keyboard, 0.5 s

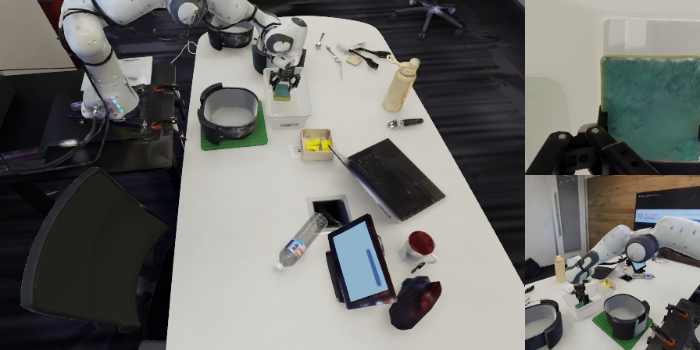R 86 1064 1188, -18 98 -6, 98 18 5, 70. Camera 1120, 0 83 55, 100 0 0

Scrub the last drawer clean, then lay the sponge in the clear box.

> a3 f16 x40
